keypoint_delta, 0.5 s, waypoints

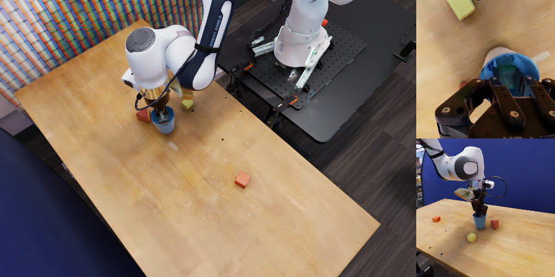R -158 796 479, 0 100 0, 29 1 -96, 27. Camera 861, -1 89 45, 100 1 0

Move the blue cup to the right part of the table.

R499500500498500514506500485
